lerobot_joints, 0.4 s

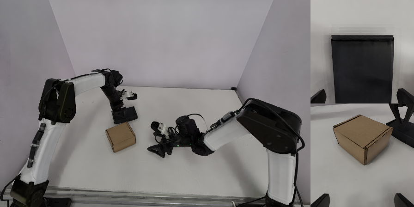R joints 50 114 48 38 -22 -11, 266 12 65, 24 86 -44, 96 -27 0, 80. L joints -19 140 122 -61 14 47, 477 191 50, 10 -28 -96, -93 -37 1, 88. Camera -172 1 675, 75 1 -66, 2 -100 1
{"right_j1.pos": 49.9, "right_j2.pos": 114.3, "right_j3.pos": 48.2, "right_j4.pos": 38.0, "right_j5.pos": -21.8, "right_j6.pos": -11.2, "right_grip.pos": 90, "left_j1.pos": -19.4, "left_j2.pos": 139.8, "left_j3.pos": 121.6, "left_j4.pos": -60.6, "left_j5.pos": 13.6, "left_j6.pos": 47.3, "left_grip.pos": 99}

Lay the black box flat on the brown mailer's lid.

{"right_j1.pos": 49.9, "right_j2.pos": 114.3, "right_j3.pos": 48.2, "right_j4.pos": 38.0, "right_j5.pos": -21.8, "right_j6.pos": -11.2, "right_grip.pos": 89, "left_j1.pos": -19.8, "left_j2.pos": 138.8, "left_j3.pos": 118.9, "left_j4.pos": -59.0, "left_j5.pos": 13.1, "left_j6.pos": 46.5, "left_grip.pos": 100}
